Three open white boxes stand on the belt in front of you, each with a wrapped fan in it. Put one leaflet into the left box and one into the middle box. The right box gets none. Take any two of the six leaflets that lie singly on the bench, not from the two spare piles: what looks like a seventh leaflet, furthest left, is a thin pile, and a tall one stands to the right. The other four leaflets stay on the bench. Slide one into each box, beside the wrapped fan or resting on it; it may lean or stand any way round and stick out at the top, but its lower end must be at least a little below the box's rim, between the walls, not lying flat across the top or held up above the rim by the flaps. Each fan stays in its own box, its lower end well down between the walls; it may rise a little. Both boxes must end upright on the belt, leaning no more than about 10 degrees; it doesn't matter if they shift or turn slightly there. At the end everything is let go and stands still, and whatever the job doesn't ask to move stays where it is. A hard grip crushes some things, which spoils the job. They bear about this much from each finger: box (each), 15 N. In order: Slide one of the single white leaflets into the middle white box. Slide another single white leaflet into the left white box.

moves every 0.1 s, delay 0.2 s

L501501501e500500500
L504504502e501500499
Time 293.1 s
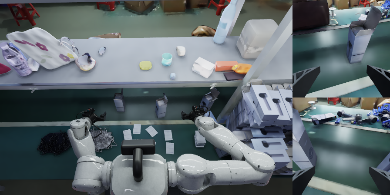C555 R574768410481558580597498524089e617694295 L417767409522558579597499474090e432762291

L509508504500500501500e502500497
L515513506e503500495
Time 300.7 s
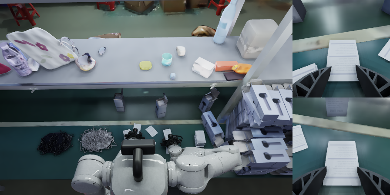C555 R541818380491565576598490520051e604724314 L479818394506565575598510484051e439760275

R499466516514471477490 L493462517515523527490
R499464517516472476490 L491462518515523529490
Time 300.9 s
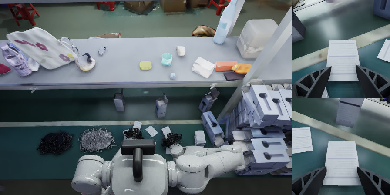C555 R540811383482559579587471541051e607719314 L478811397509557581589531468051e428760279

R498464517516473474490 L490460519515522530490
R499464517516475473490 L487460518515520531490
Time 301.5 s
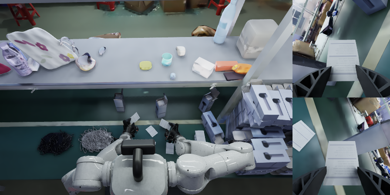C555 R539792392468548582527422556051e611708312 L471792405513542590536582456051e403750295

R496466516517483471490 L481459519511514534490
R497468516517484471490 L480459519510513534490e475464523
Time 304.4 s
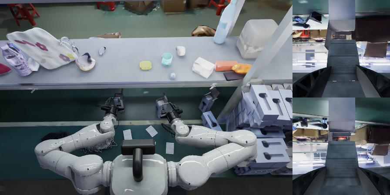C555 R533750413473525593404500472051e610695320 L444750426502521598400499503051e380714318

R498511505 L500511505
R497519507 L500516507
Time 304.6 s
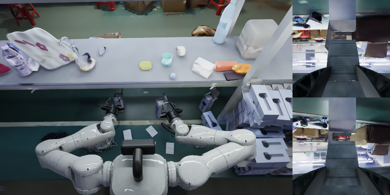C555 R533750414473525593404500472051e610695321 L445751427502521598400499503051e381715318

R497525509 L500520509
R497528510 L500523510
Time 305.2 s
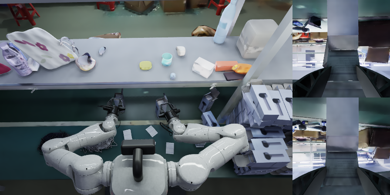C555 R531761420473524593404500472051e604699330 L445761433503521598400499503051e384719322

R499511502 L500508503
R500507500 L500504501
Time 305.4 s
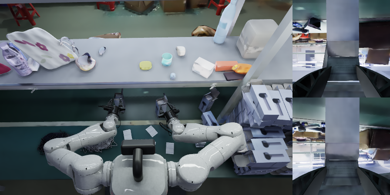C555 R531764421473524593404500472051e603700332 L445764434502521598400499503051e386721323

R500505499 L500502500
R500504498
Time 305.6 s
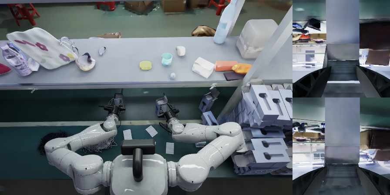C555 R531765422473525593404500472051e602701333 L445765435502521598400499503051e386721323

R500504498
R500502499
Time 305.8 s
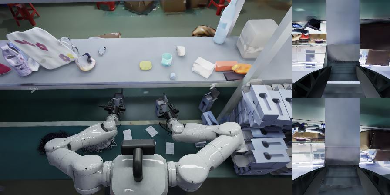C555 R531766422473525593404500472051e602701333 L445765435502521598400499503051e386721323

hold
hold
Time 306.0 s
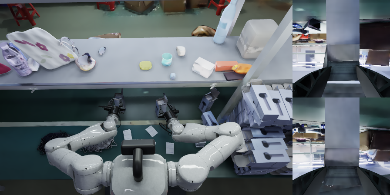C555 R531766422473525593404500472051e602701333 L445765435502521598400499503051e386721323

hold
R500501499499500500515 L500500500500499500516
R500501500499500500515 L500500500500499500516
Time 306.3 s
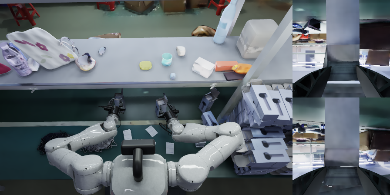C555 R531766422473525593404500472051e602701333 L445765435502521598400499503051e386721323

R500499500500500501513 L500500500500500500514
hold
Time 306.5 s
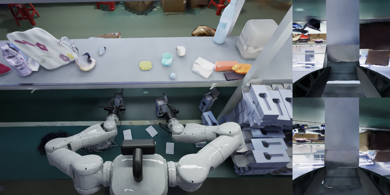C555 R531767421473526593404500472058e602701333 L445765434502521598400500502058e386721323

hold
hold
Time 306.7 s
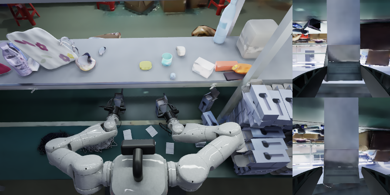C555 R531766422473525593404499472065e602701333 L445766434502521598400500502066e386721323

hold
R501499497 L500499497
R502498494 L500498494
R504496488500500500524 L501496487500500500524
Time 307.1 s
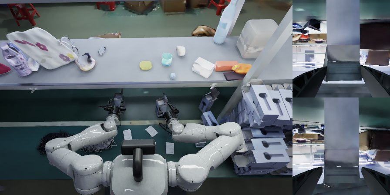C555 R531766421473525593404499472065e602701333 L445765434502521598400499502066e386721323

R506494483500500499524 L500494481500500500524
R508490478500500500514 L501492475500501500513
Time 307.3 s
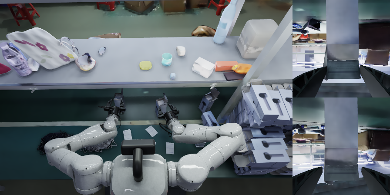C555 R531766419473525593404499472075e604701331 L444765432501521598400499502076e385721322

R508488474 L500491471
R509490475 L500491472
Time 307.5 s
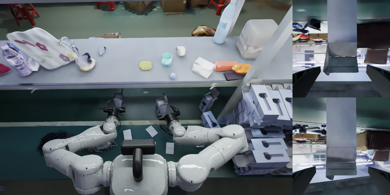C555 R532765416473526593404499472087e605700328 L444763429502521598400499502089e384720320

R508490477 L500492474
R507492483 L501494481
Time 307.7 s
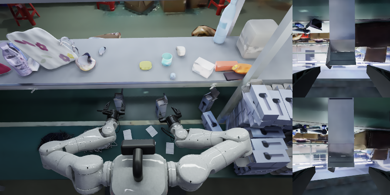C555 R534763410473526593404499472088e608699324 L444761423502521598400499502089e382718318

R505494488 L501496486
R503496495 L501497492
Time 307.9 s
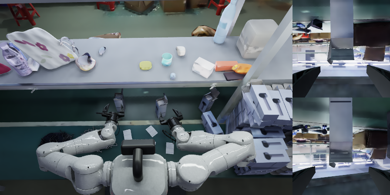C555 R535761405473526593404499472088e610698319 L444760418502521598400499502089e380716315

R501497499 L501499497
R500498501
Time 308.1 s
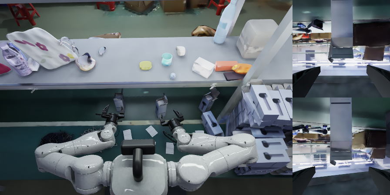C555 R536761403473526593404499472088e611698317 L444759416502521598400499502089e379716314

R500498501
R500498501
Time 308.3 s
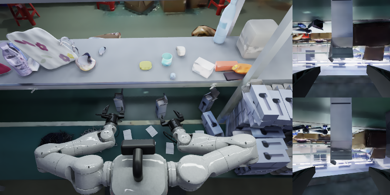C555 R536761403473526593404499472088e611698317 L444759416502521598400499502089e379716314

R500498501
hold
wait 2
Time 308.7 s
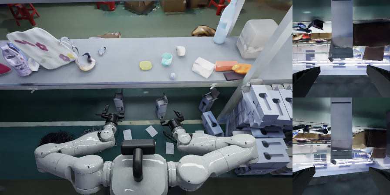C555 R536760403473526593404499472088e611698317 L444759416502521598400499502089e379716314

hold
hold
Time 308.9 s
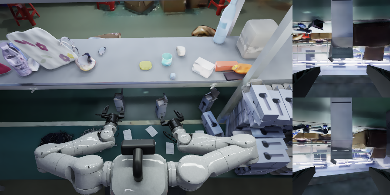C555 R536760403473526593404499472088e611698317 L444759416502521598400499502089e379716314

hold
hold
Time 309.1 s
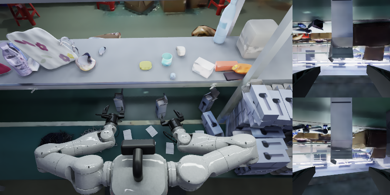C555 R536760404473526593404499472088e611698317 L444759416502521598400499502089e379716314

hold
hold
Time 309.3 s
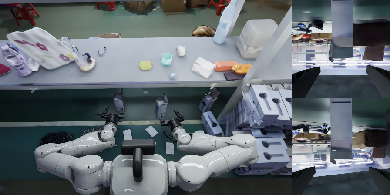C555 R536760404473526593404499472088e611698317 L444759416502521598400499502089e379716314

hold
hold
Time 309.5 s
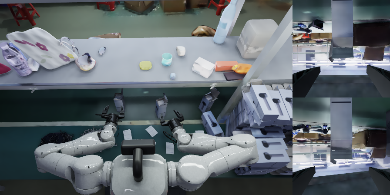C555 R536760404473526593404499472088e611698317 L444759416502521598400499502089e379716314

hold
hold
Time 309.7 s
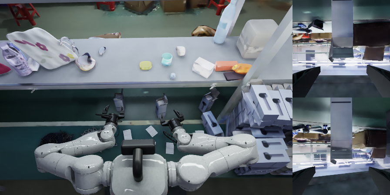C555 R536760404473526593404499472088e611698317 L444759416502521598400499502089e379716314

done
